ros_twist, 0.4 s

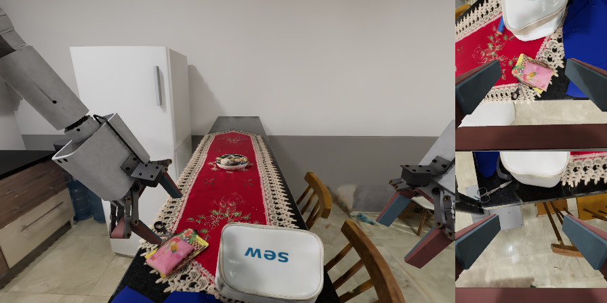R 370 -256 129, 7 35 -94, 98 -19 0, 78. L 416 103 138, 32 -37 -87, -88 21 -41, 78. Base. Head 0 19. Camera 98 1 367, 95 0 -32, 0 -100 0

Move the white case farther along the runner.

right_twist: {linear: {x: 0.000, y: 0.000, z: 0.000}, angular: {x: 0.00, y: 0.00, z: 0.00}}
right_gripper: {position: 0.078}
left_twist: {linear: {x: 0.000, y: 0.000, z: 0.000}, angular: {x: 0.00, y: 0.00, z: 0.00}}
left_gripper: {position: 0.078}
cmd_vel: {linear: {x: 0.050, y: -0.003}, angular: {z: 0.000}}
head: {pan: 0.00, tilt: 0.00}
